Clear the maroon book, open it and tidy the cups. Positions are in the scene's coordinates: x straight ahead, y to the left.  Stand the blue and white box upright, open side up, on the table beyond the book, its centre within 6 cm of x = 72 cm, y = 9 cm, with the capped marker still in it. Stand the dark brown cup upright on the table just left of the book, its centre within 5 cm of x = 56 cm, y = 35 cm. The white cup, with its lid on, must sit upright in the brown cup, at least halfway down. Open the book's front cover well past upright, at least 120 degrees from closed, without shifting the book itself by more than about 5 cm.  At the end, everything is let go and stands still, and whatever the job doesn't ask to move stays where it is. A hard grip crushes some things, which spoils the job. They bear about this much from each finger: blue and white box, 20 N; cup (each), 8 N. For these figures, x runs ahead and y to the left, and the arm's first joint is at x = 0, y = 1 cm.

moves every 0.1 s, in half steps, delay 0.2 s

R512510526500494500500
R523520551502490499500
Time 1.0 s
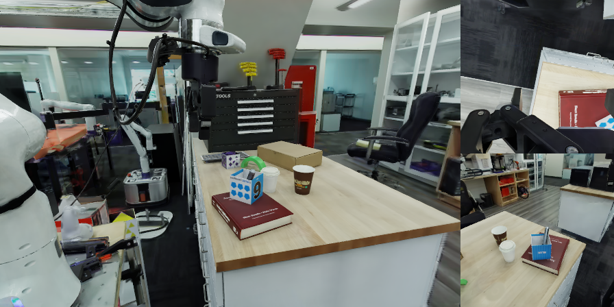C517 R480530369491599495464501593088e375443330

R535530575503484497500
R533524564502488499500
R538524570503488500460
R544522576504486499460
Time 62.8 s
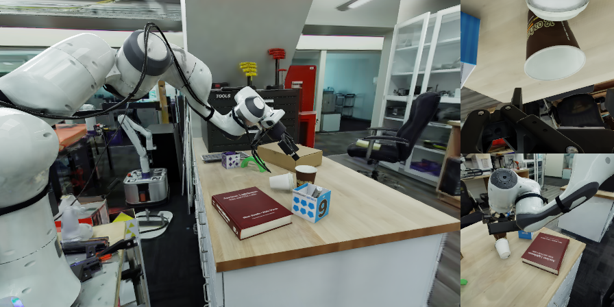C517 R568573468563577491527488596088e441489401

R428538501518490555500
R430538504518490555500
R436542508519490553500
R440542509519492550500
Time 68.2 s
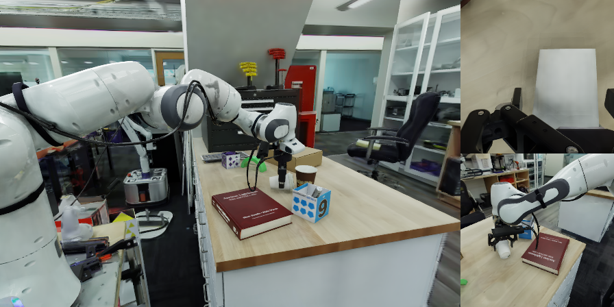C517 R553607475502599514523486596088e461514392

R520508504
R520508504
R520508504
R518506503
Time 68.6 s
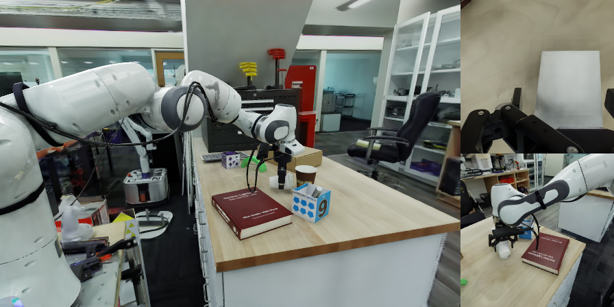C517 R553608475502599514523486596088e461515392

R515502503
R511496504
R507494505
R501494504
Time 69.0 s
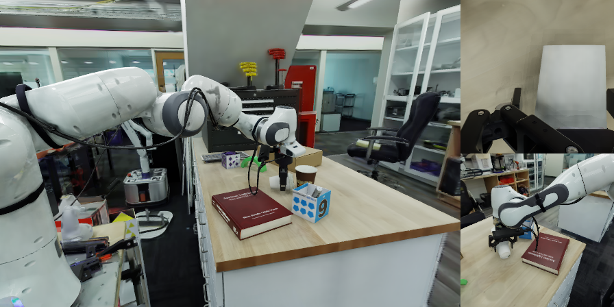C517 R555610475503599514522486597088e461518391

R497496503
R496498501
hold
hold
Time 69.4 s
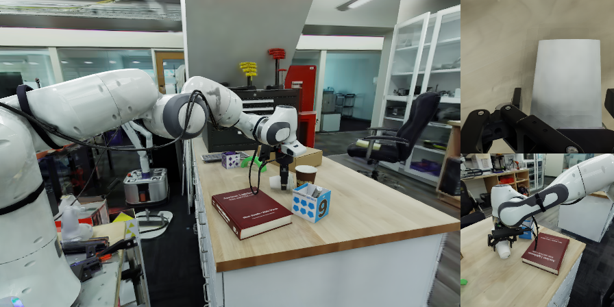C517 R556609475504599515522485596088e461519391

hold
hold
hold
hold
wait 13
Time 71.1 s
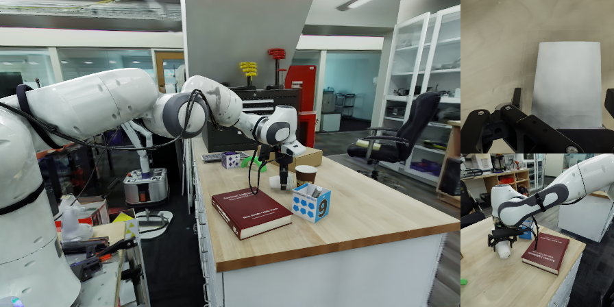C517 R555609475504599515522485596088e461519391

hold
hold
hold
R503500500500500500481
R503500500500500500481
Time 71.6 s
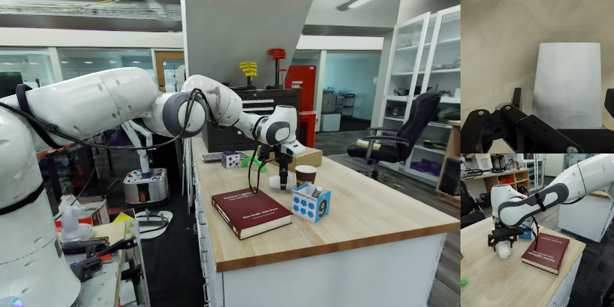C517 R555609475504599515522485596088e461518391

R503500500500500500484
R503500500500500500495
hold
hold
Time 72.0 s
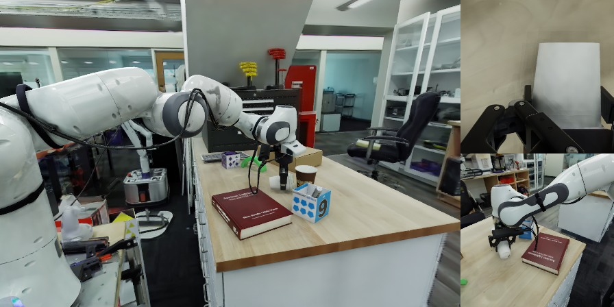C517 R555609475504599515522485596069e461518391

hold
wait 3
R501504502
R501506502
R501506502
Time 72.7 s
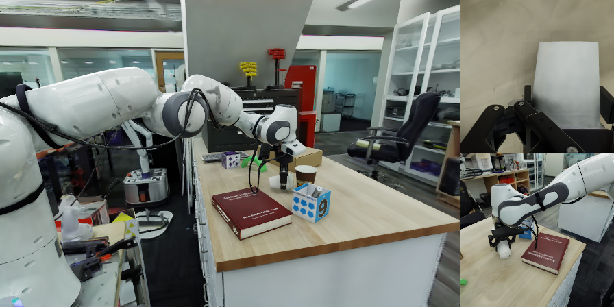C517 R555608475503599514522485597069e461518391

R501506502
hold
hold
hold
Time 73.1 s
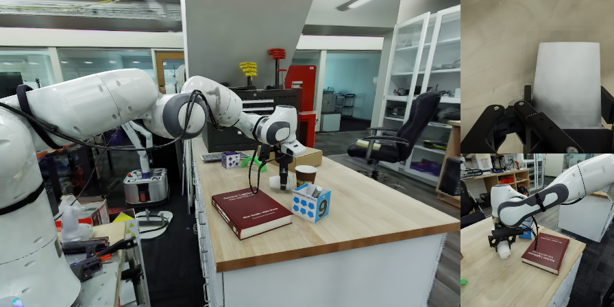C517 R555609475503599514522485597069e461519391

hold
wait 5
R499500498500502500505
R499498498500502500505
hold
